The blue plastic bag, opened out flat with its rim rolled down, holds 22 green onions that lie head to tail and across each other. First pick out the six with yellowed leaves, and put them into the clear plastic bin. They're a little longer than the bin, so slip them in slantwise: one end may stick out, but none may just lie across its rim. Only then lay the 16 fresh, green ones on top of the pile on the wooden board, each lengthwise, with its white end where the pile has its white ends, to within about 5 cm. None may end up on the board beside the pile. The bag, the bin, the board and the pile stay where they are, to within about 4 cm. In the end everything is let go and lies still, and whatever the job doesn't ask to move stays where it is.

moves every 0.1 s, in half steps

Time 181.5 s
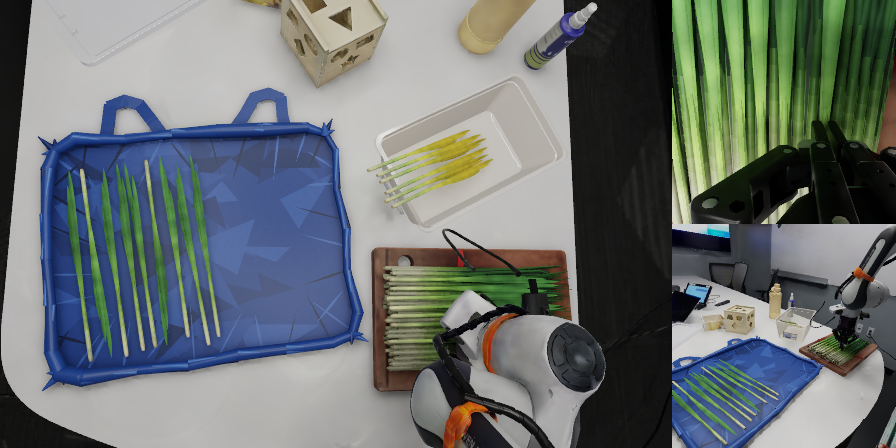C577 R580702234501600498502498400006e558545169

R509490522
R508492514
R503496506
hold
R496502498
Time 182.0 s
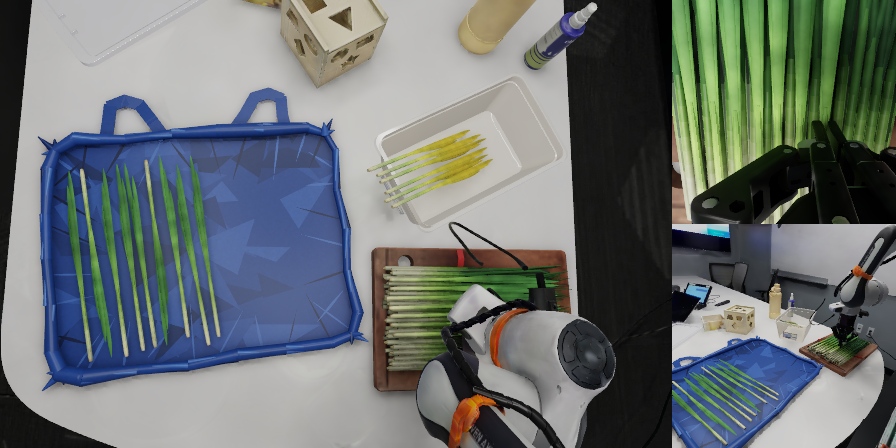C577 R581701236501600500502500400006e558545169

R494502497
R497502497
R499502496
R499502496
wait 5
R499498499500502500514
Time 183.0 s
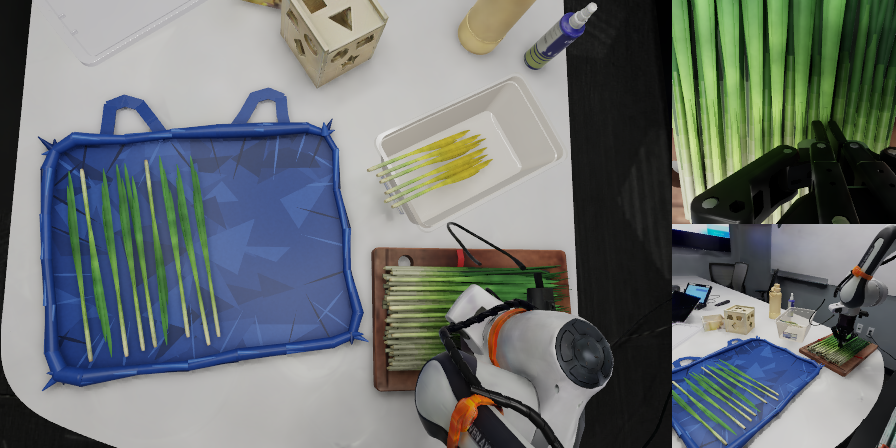C577 R581701236501600500502500400006e558546169

R499498499500502500513
R499486499500502500513
R499474499
R487452501500506500500
R476432506500510500500
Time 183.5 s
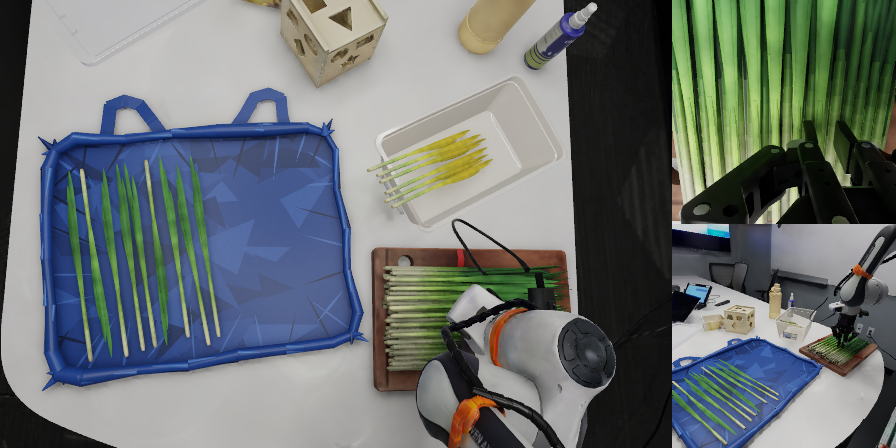C577 R580700236500600499501499400019e557545168

R439436516501524499500
R406448525501534499500
R363468532501548499500
R335484534501558499500
R321492537501564499500
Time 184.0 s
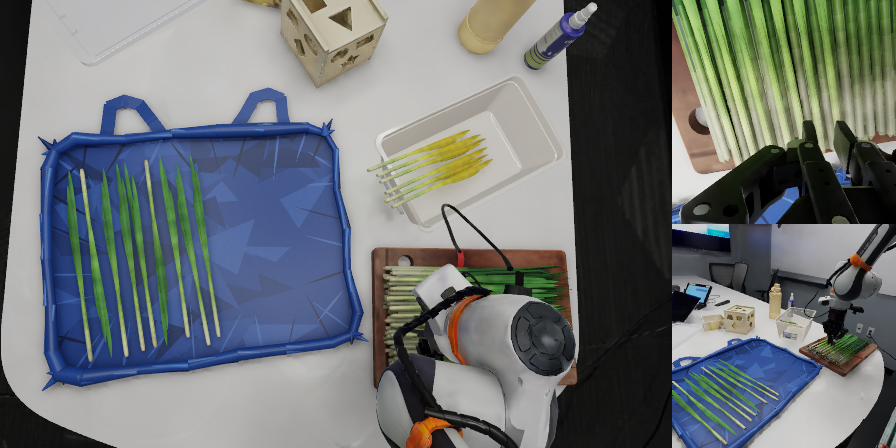C577 R560693241500600499476499403019e551543163

R316496541500568500500
R319498546501570499500
R322504549499570499500
R324512552499570499500
R324516555499570499500
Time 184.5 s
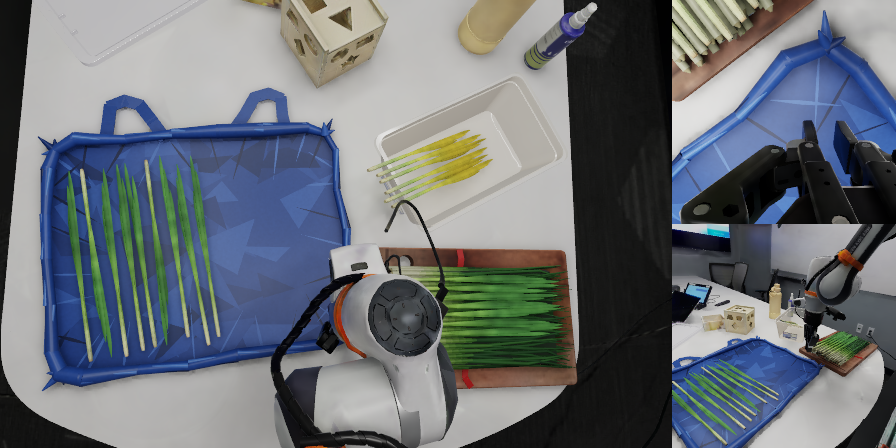C577 R525692247500600500438500422019e545545167

R323522556499570499500
R323526556497570497500
R320528556497570497500
R321530558497570497500
R334536557497564497500
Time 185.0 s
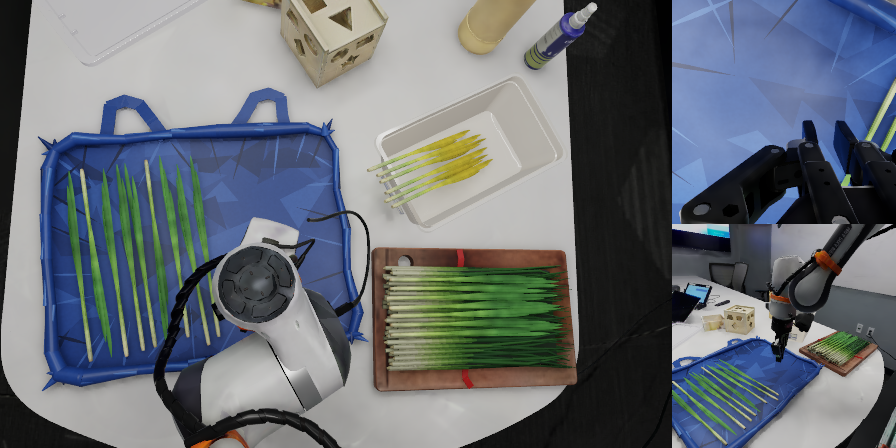C577 R491694254498600500411498455019e537551179

R352540556499558496500
R395564549499546496500
R429586542500534494500
R468590530499520493500
R489586527500510494500
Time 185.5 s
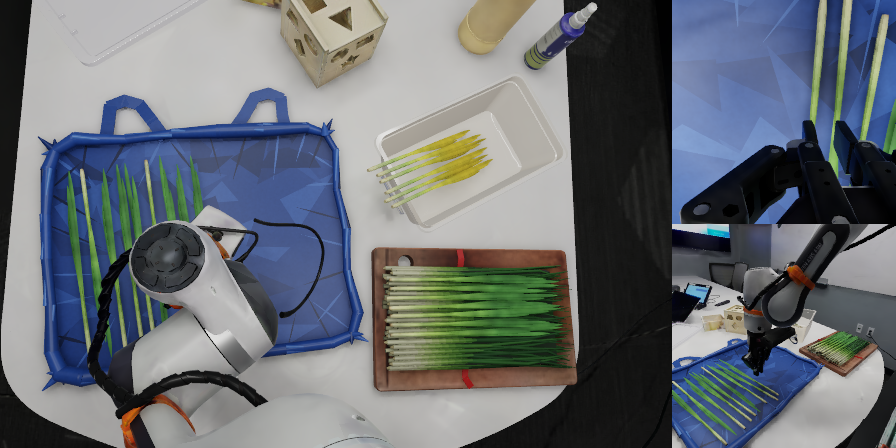C577 R473704258498600497403498477019e528560190

R498560524503506494500
R501536524506504497500
R499518520507502496500
R498508516507500496500
R500506514507500496500
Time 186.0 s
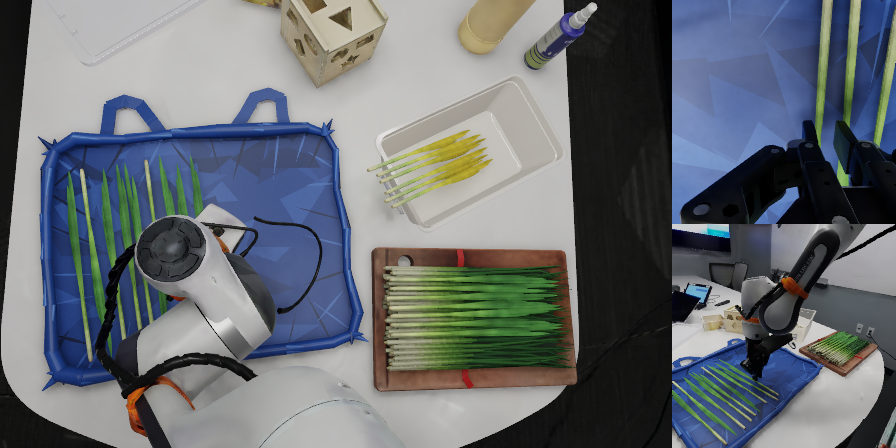C577 R473709260499600496402498479019e526564194

R500508511507500496500
R501508510
R500508506
R500506503
R500504503
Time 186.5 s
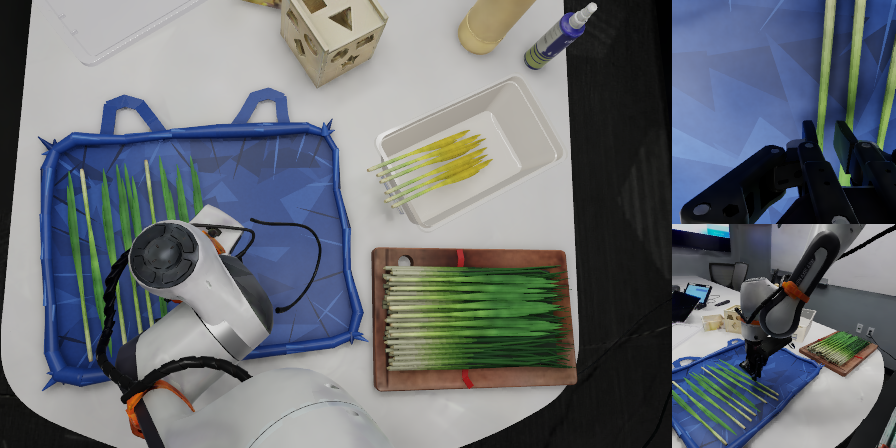C577 R473710261501600499402500479019e524564193

hold
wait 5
R499504501
R497508503
R497514503
R499520501
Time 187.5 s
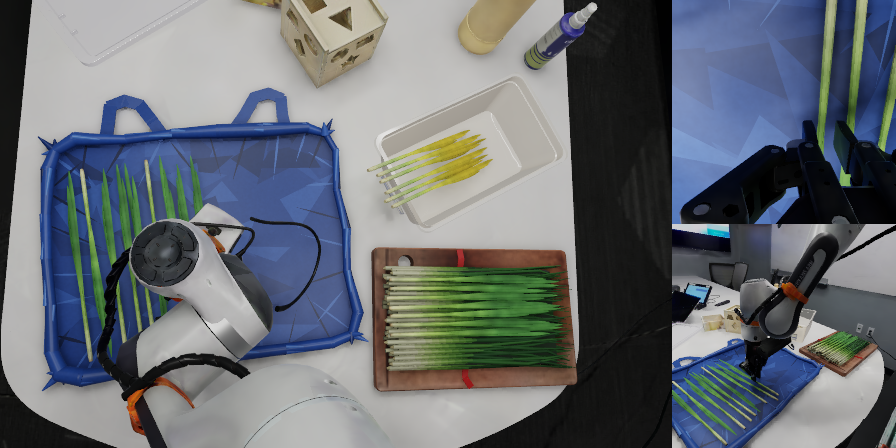C577 R472711262501600499402500479019e524565194

R499518501
R500518500
R501516501
R501512501
R501510501
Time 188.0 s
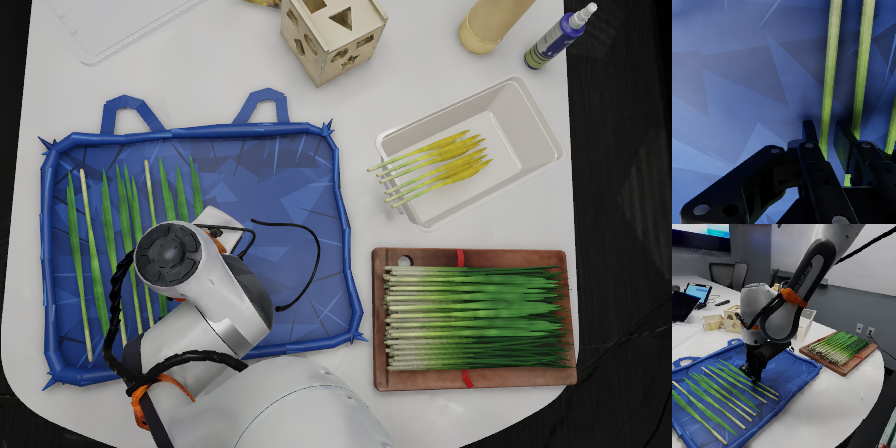C577 R473714261500600499402500479019e524567196

R499506501
R499504501
hold
hold
hold
R500500500500500500481
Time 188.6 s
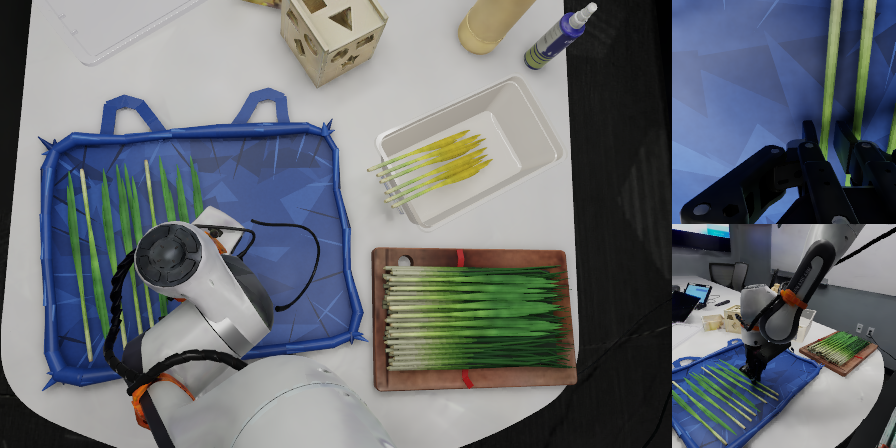C577 R473714262500600499402500479018e523567196

R500500500500500500481
R500500500500500500484
R500500500500500500494
R500500500500500500495
R500500500500500500495
R500488500
R500476500
R504444499500502500495
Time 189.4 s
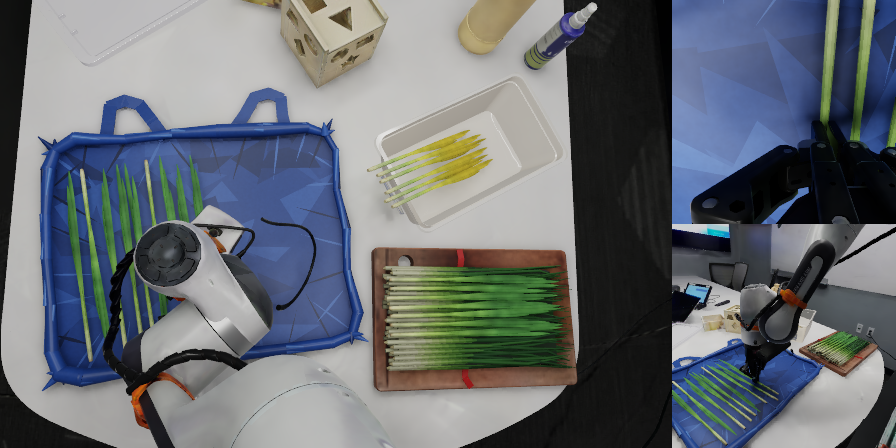C577 R472714262500600500402500479006e524566195

R509414495500504500495
R540378482497518500495
R572350466496530498495
R612340447494544500495
R639340432494554500495
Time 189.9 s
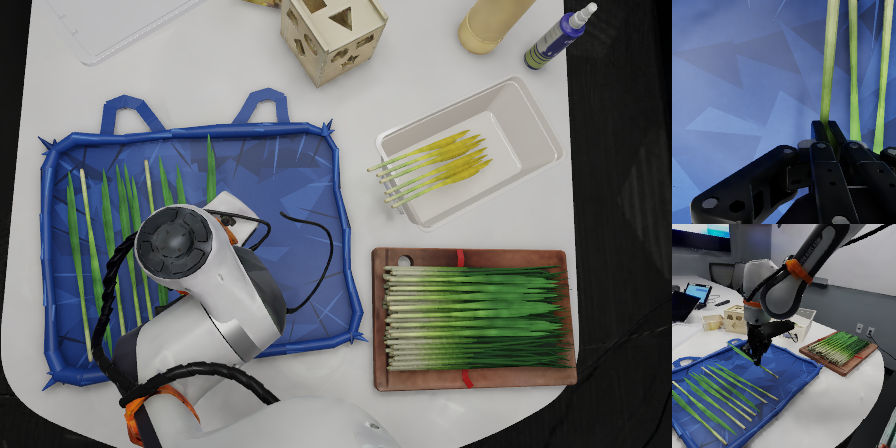C577 R479695265499600502400500494006e529557185

R657350422494562500495
R663360416494566500495
R664372412494568500495
R663382411494570500495
R666402408496574501495
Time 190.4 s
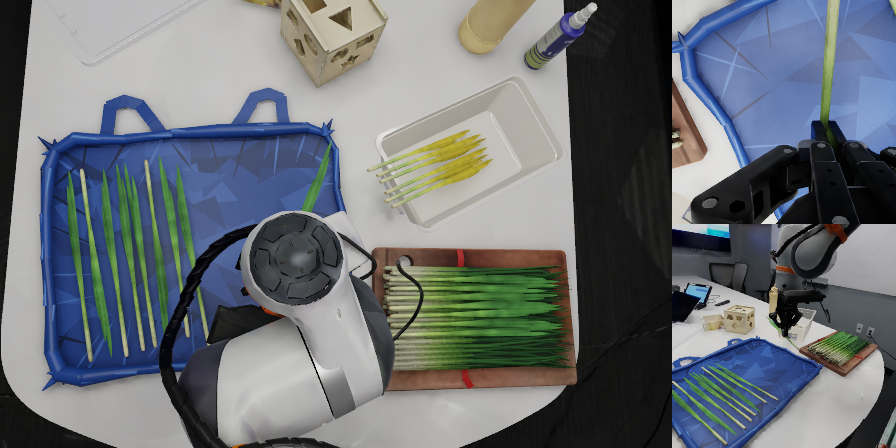C577 R507671258501600501406500535006e542544163

R667418409496576501495
R669456408497578503495
R670486409497580503495
R666520411496578504495
R661544415497578503495
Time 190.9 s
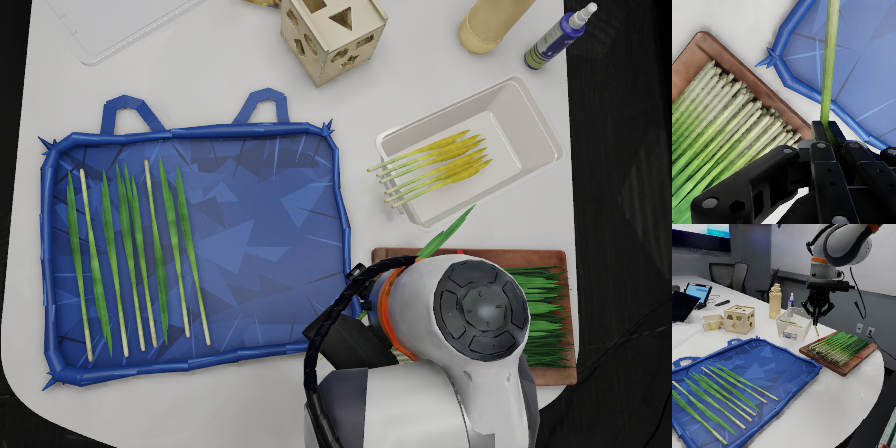C577 R539666247501600499435501576006e549540146

R655562423500576503495
R652574431501574501495
R649584434501572501495
R649592440501572499495
R630602449500564500495
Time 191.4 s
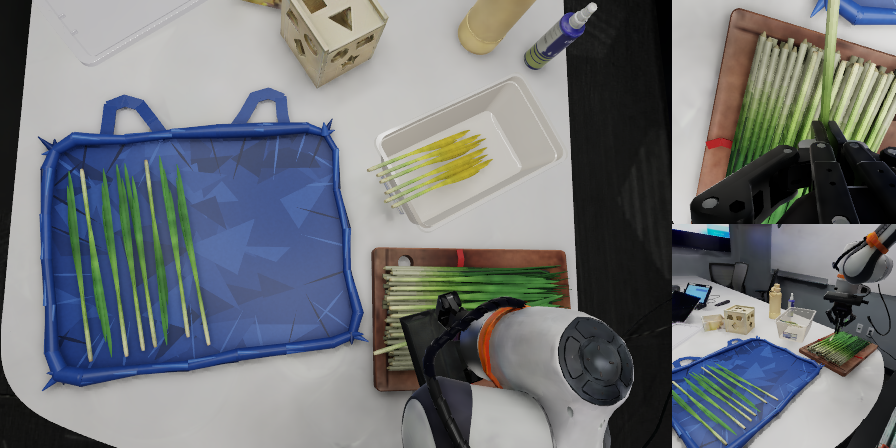C577 R569680237499600500477500597006e552541147

R613612457499556499495
R573610470499538499495
R542604480497522500495
R516584488499512501495
R503564492499506501495
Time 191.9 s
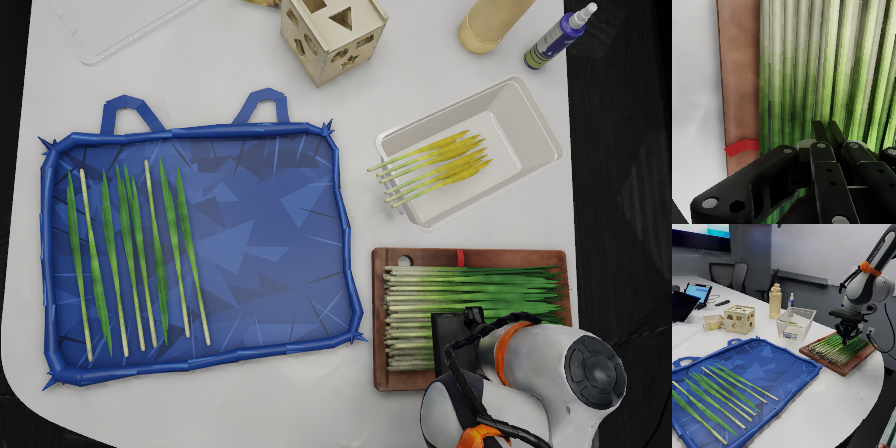C577 R581698232500600500498500600006e556543163

R499538496
R497518500
R496504501
R494498503
R494498503
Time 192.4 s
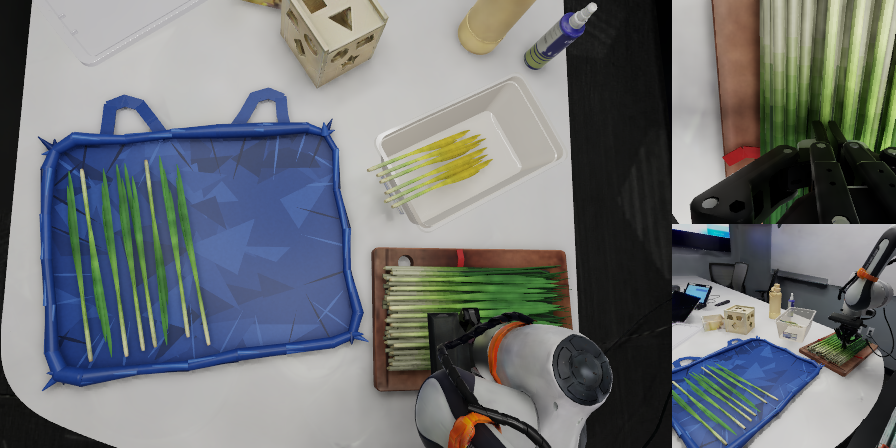C577 R582701232501600499498501600006e557545168

R493498501
R494498500
R496498498
hold
R503498497
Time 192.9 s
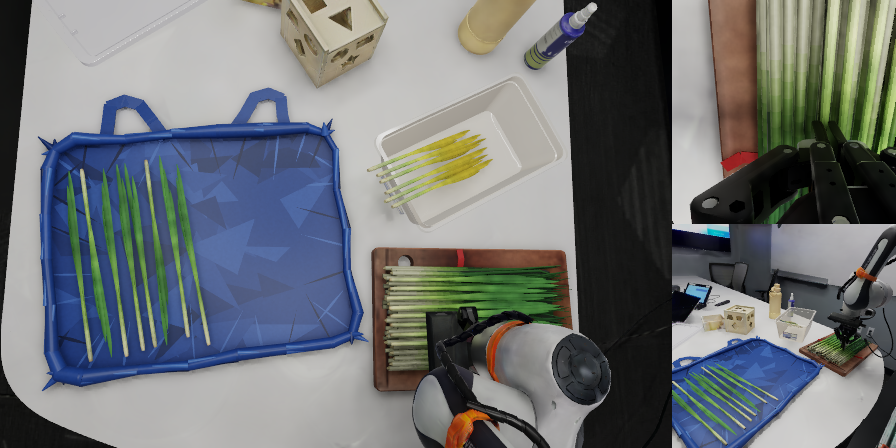C577 R581701233500600500499500600006e556545168

R503498497
R503498497
hold
hold
hold
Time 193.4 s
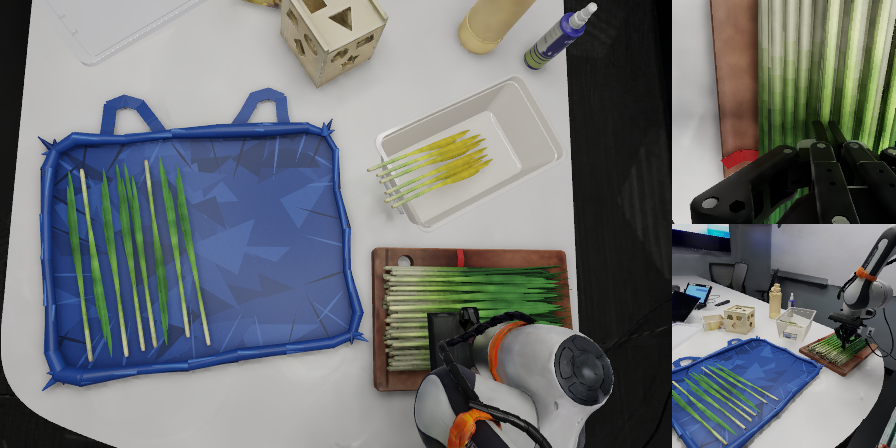C577 R581701232500600500498500600006e557545168

hold
R499498499500500500516
R499498499500500500516
R499486499500500500515
R499476499500500500505
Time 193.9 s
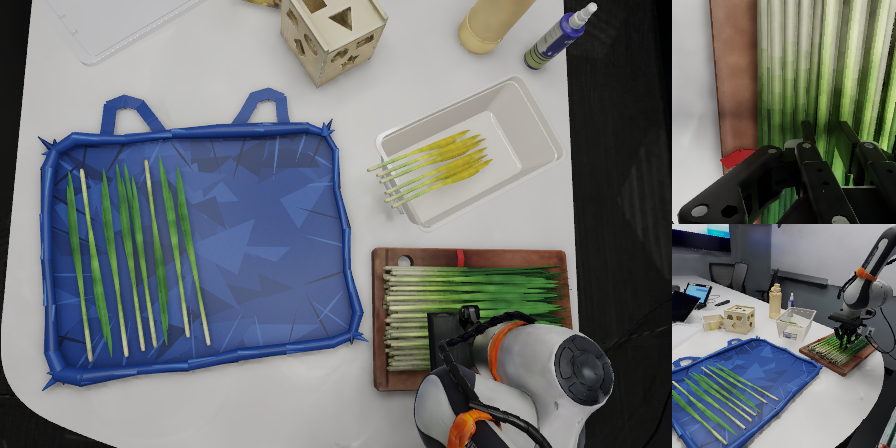C577 R581701233500600500498500600022e556545167

R489454500499496501500
R477438499499490501500
R443444507499474501500
R413456513499460499500
R375476519499444499500
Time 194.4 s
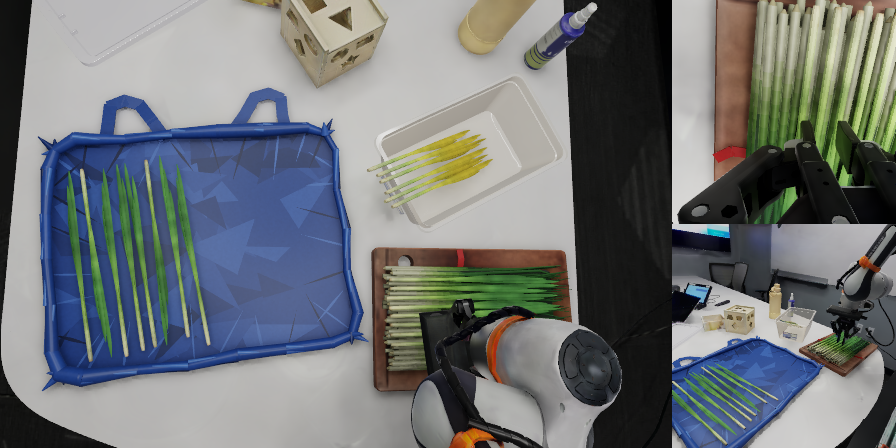C577 R574693236499600501486499599022e554542159

R347492520499432499500
R332502520496426498500
R329506523496422498500
R331506527496422498500
R335510534496422498500
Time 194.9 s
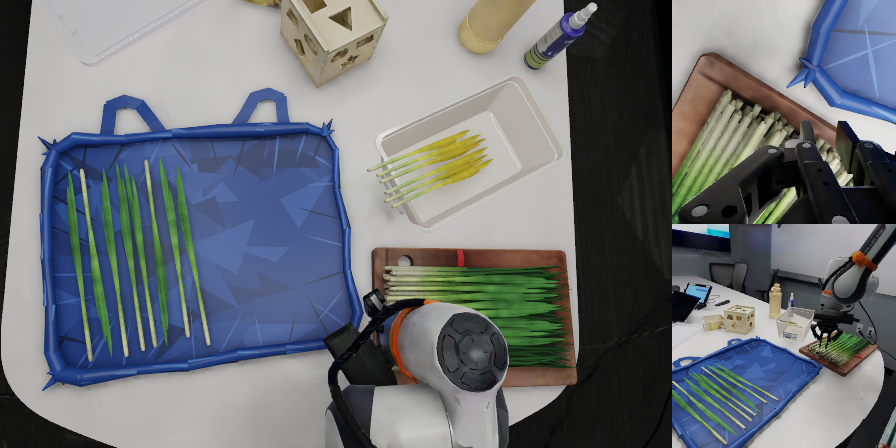C577 R542691240499600501442499582022e548542159

R335514540496420498500
R334522543496420498500
R333526544496420498500
R333530544494420497500
R333534547494420497500
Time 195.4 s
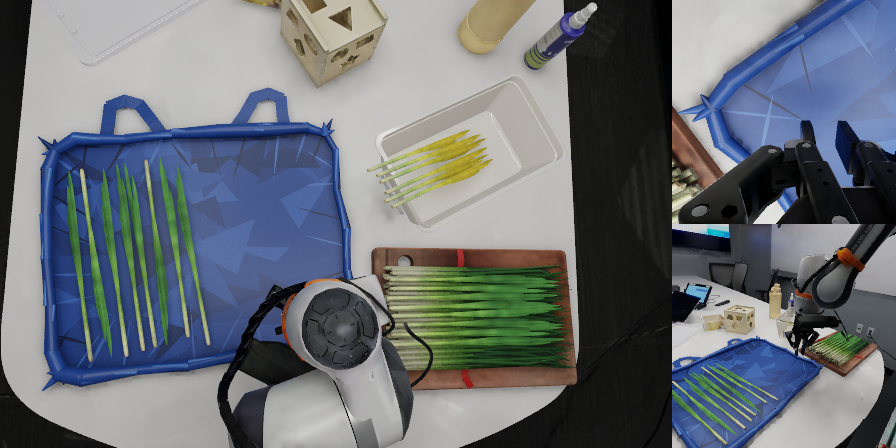C577 R510691247498600502410498543022e541545167

R331536548494420497500
R330538550496420496500
R330542550496420496500
R343548546496428496500
R356552542496434496500
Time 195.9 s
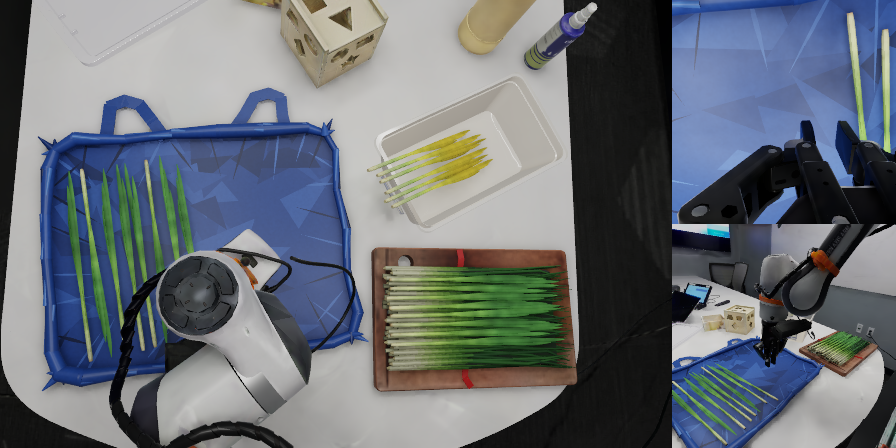C577 R479694253498600501400498495022e533552180

R394574536496450496500
R425594529496464496500
R461600520496478496500
R481594515496488496500
R491570514499494496500
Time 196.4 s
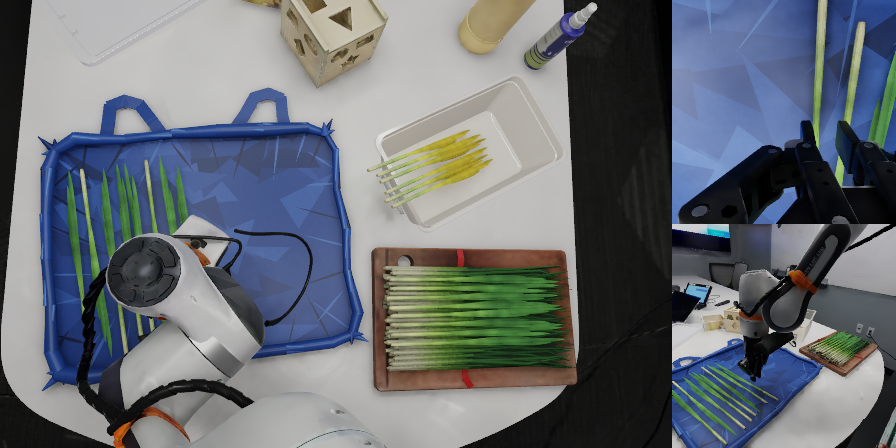C577 R468705256499600498403499477022e527561191

R494546514
R495530513
R495522510
R497520508
R498522507
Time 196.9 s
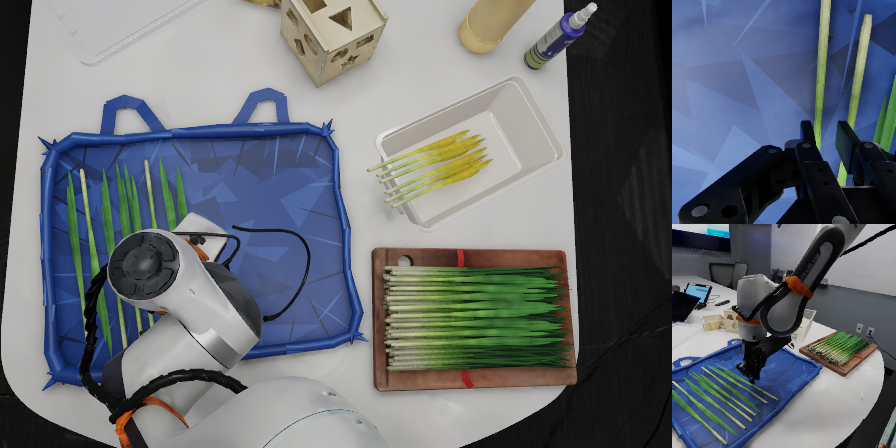C577 R468707257500600498403499476022e526563193

R497522506
R497518503
R497512503
R499504501
hold
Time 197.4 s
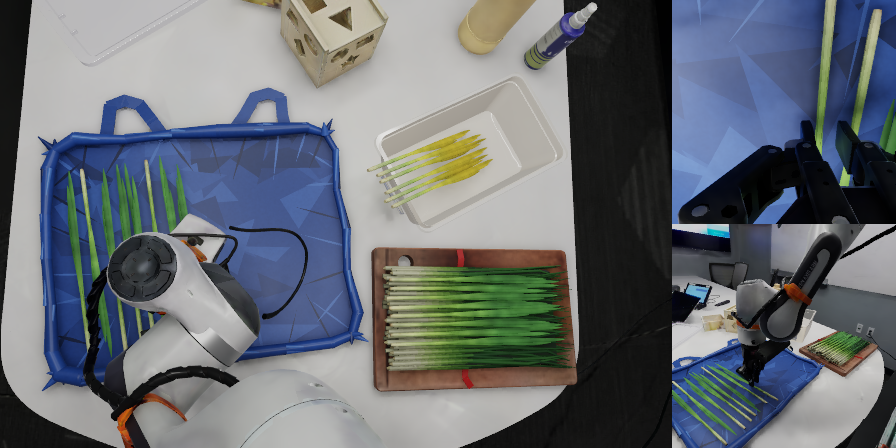C577 R467710257500600499403500475022e524565194

R500494500
R501494499
R501496499
R503496497
R503496497
R503496497
R503496497
R503496497
R502496496
R502496496
R502496496
R502498496
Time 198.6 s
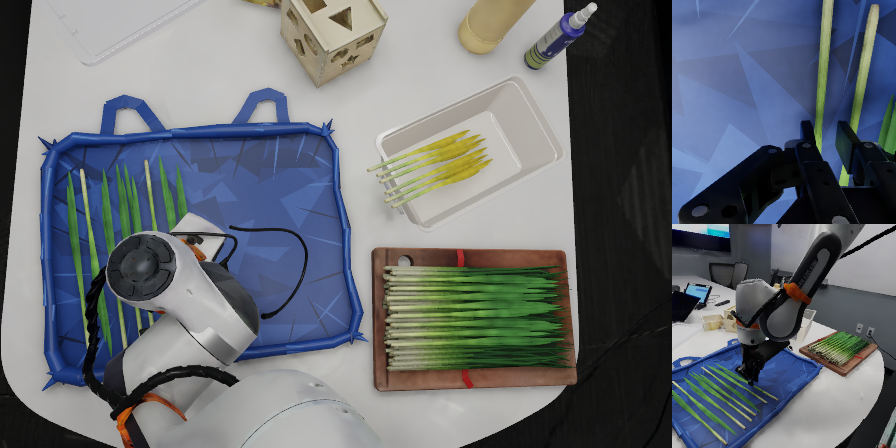C577 R467710258500600499403500476022e524565194

R503498494
R503500494
R503500494
R503500494
R502500496
R500504500
R496508504
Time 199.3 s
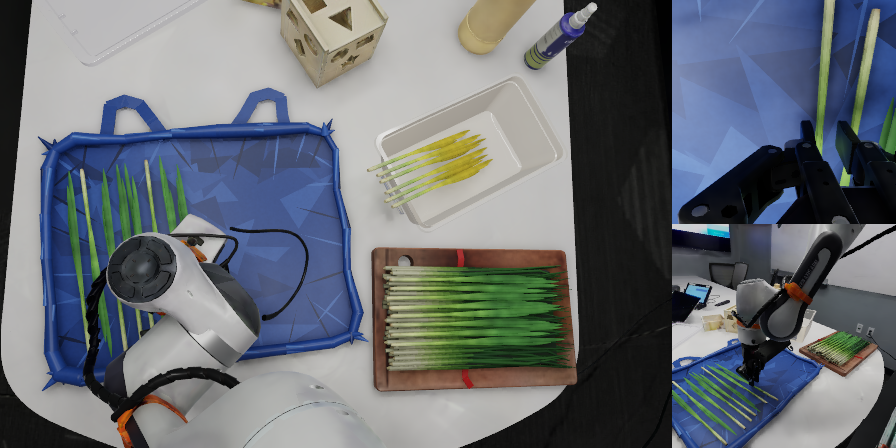C577 R467710257501600499403500476022e525565194

R496514504
R496520504
R496522504
R496526504
R496530504
R496530504
R496528507
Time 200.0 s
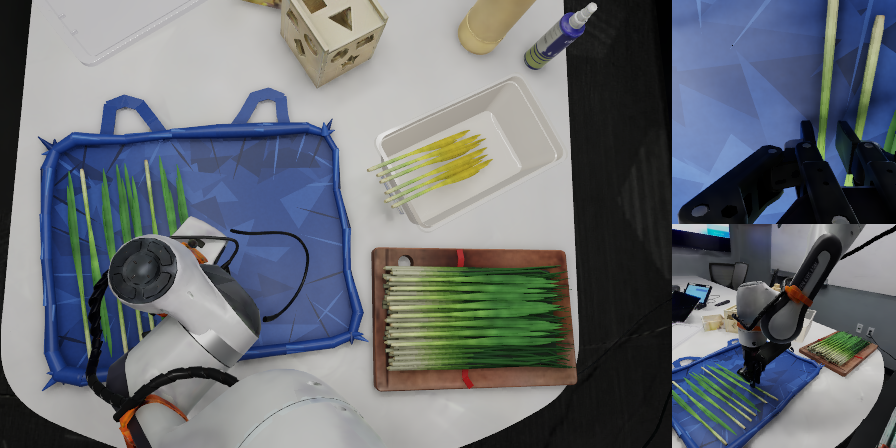C577 R468712256501600498403501476022e524565195

R494524508
R494520511
R493518512
R493518512
R493518512
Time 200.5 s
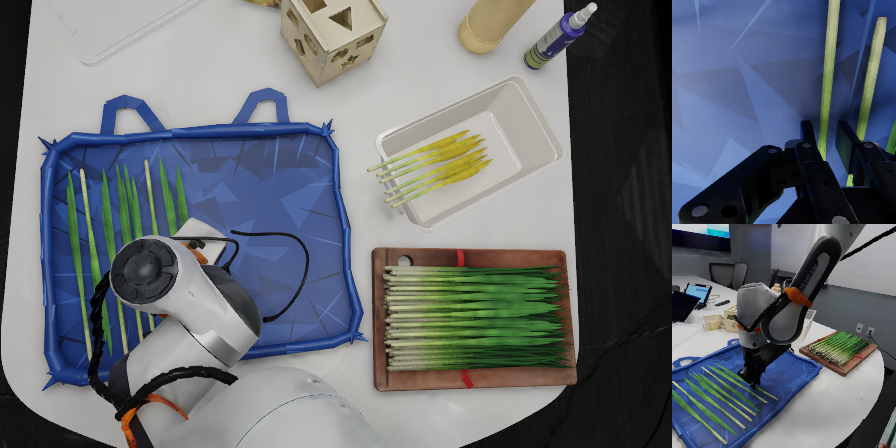C577 R468713256501600498403501476022e524566195

R494516511
R493512510
R494506508
R500500500
hold
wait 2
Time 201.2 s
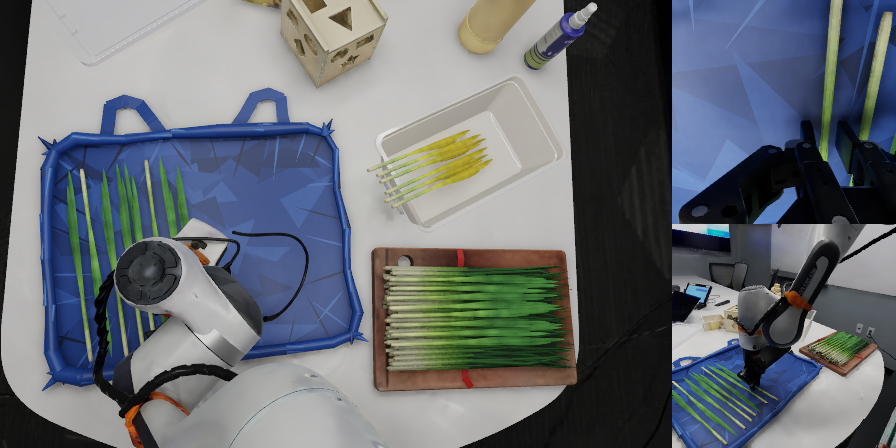C577 R468714257500600499403500476022e524567196

R501500499500500500479
R501500499500500500479
R501500499500500500481
R501500499499500499492
R501500499499500499494
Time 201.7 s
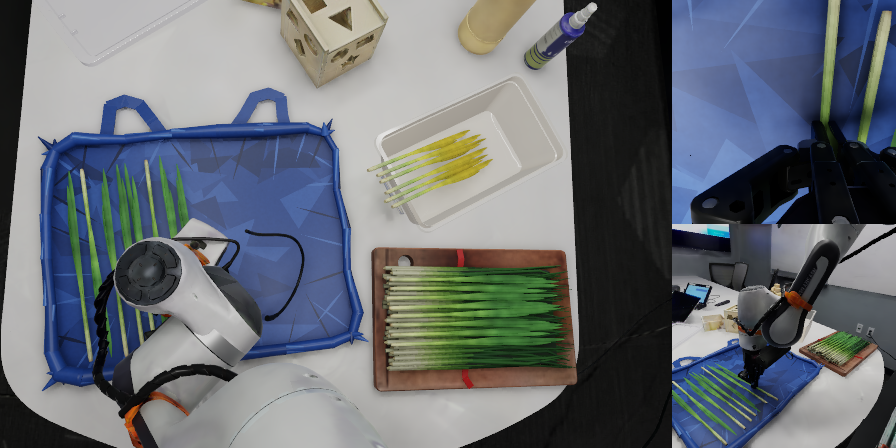C577 R468714257500600499403500476006e524566195

R501500499499500499495
R501488499499500499495
R501476499
R506444497499502499495
R510412496
R541376486499518499495
R572350474497532500495
R612344456497546500495
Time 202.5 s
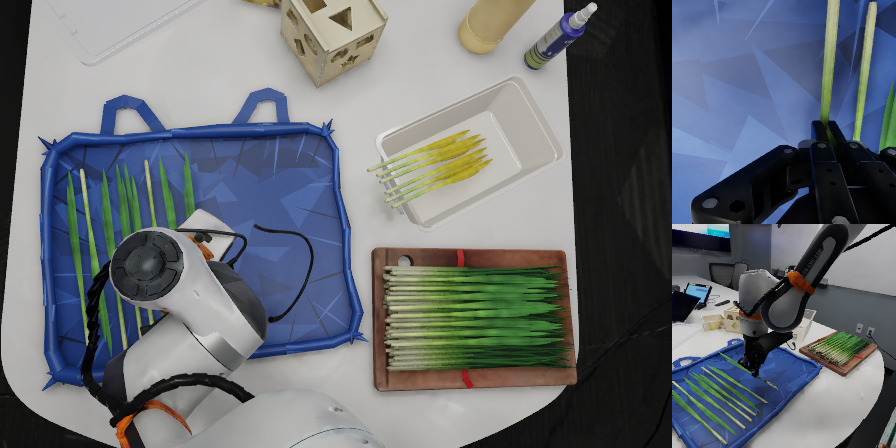C577 R472701259500600500401500485006e527559188

R638346442497556500495
R655356432497562500495
R661366426497566500495
R665378425497570500495
R665386425497572500495
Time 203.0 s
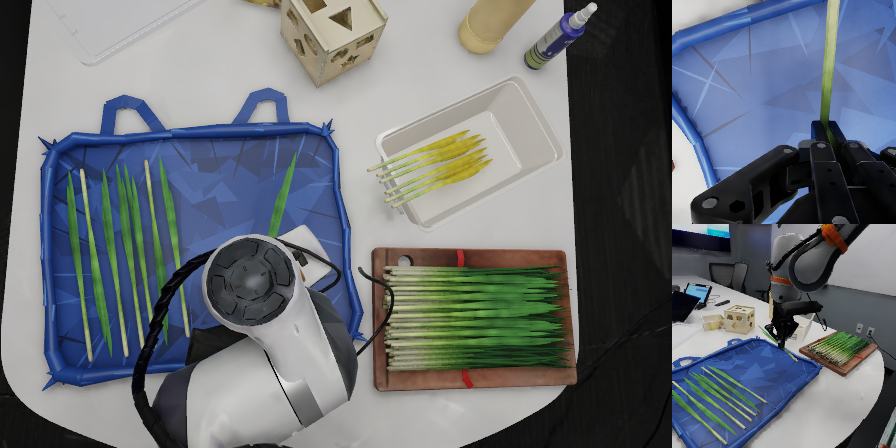C577 R499679253501600500403501525006e539545166

R667406423499574501495
R668422425499576501495
R668454425500578503495
R667480426500580503495
R665508428500580503495
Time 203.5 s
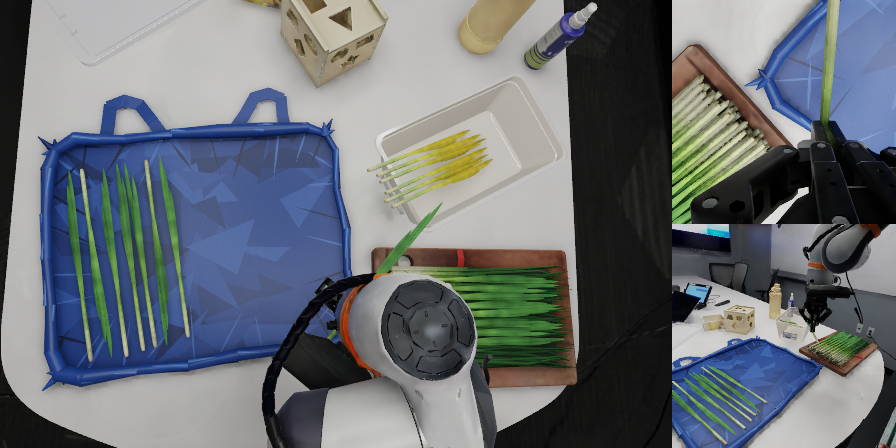C577 R531670244501600499427501568006e547540145

R661528432500578503495
R658544440501576501495
R655556448504576502495
R653564453503574500495
R654572457504574499495
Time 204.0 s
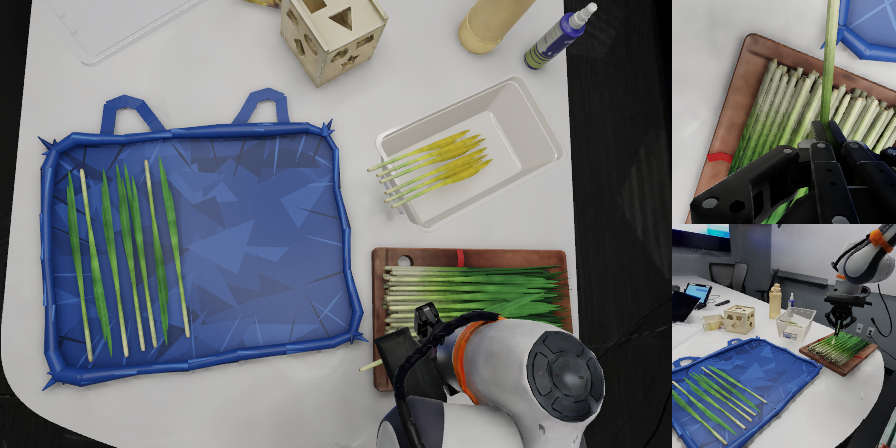C577 R561679233499600499468501595006e550540143

R637584465501564499495
R620594473501556499495
R578596484500536497495
R548594493499522499495
R521578502499510499495
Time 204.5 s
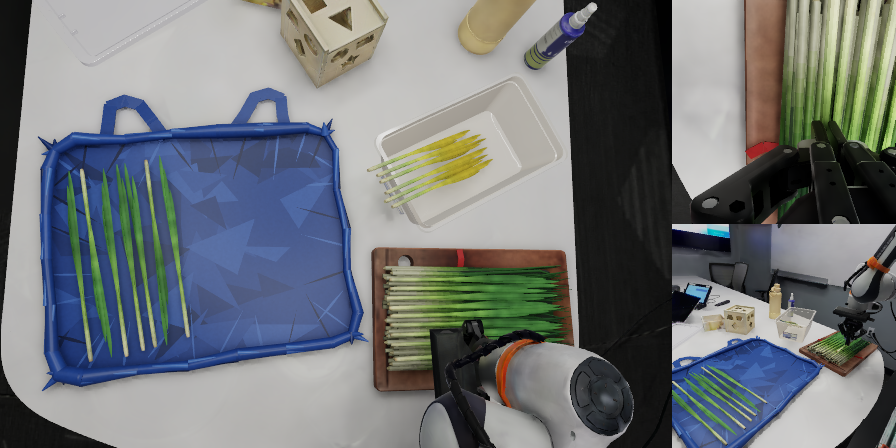C577 R579695227499600500497500600006e554542156

R510562507
R507536510
R505516514
R505502517
R505496517
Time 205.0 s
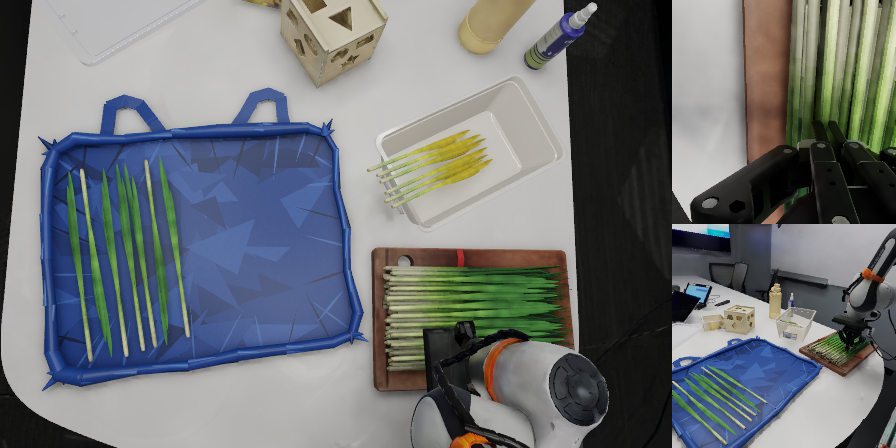C577 R580702227500600499498501600006e557544164

R504494516
R504496513
R502496511
R501498507
hold
